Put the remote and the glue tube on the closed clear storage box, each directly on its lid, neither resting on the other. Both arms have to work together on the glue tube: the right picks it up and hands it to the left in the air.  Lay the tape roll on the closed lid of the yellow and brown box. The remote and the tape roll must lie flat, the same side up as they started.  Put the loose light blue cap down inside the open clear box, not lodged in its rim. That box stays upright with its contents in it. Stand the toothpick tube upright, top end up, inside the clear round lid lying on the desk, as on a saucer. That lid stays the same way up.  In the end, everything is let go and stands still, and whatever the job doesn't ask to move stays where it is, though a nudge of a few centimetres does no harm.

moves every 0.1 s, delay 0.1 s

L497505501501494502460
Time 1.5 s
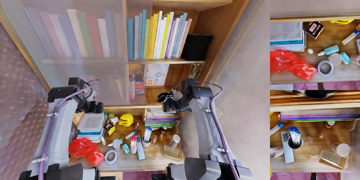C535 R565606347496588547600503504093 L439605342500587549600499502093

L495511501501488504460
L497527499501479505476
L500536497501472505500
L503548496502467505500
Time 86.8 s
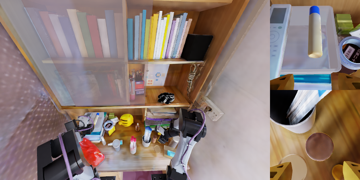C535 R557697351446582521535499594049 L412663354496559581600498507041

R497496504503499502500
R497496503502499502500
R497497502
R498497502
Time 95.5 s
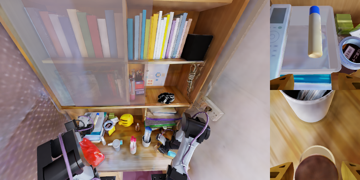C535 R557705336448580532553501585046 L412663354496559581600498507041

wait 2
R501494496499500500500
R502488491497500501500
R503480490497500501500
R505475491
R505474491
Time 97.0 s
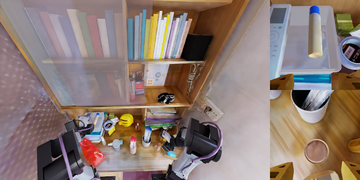C535 R562685333449580532554500584046 L412663354496559581600498507041

R504474495500499500500
R500485493
R499491493
R498495494
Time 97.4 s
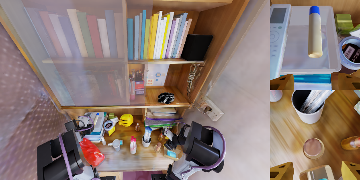C535 R564680333449580533553499585046 L412663354496559581600498507041

R498495496
R499495497
R499495497
R500495498
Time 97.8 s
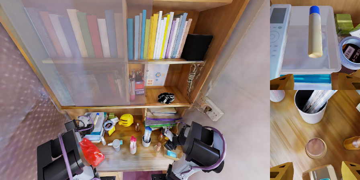C535 R563680333449580532553500585046 L412663354496559581600498507041

R500496499
hold
hold
hold
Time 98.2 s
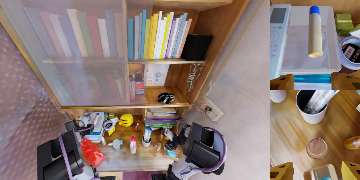C535 R563679332449580532553500585046 L412663354496559581600498507041

hold
hold
hold
hold
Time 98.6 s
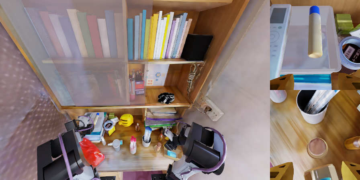C535 R563679332449580532553500585046 L412663354496559581600498507041

hold
hold
hold
hold
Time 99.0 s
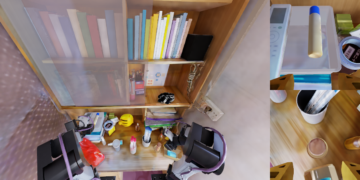C535 R563679332449580532553500585046 L412663354496559581600498507041

hold
hold
hold
hold
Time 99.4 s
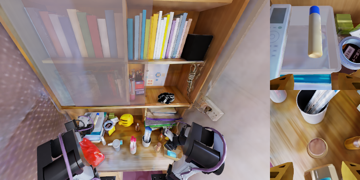C535 R563679332449580532553500585046 L412663354496559581600498507041

done
